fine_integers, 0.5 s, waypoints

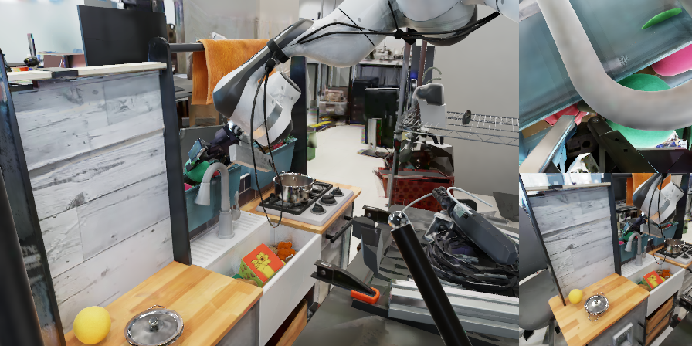R 813 -94 293, 70 16 -70, 18 90 39, 61. Camera 119 684 638, 51 -80 -32, -84 -54 0
81312,-9381,29254,4134,23433,3962,6132

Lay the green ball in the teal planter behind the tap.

81610,-9621,29386,4109,23313,3898,2138
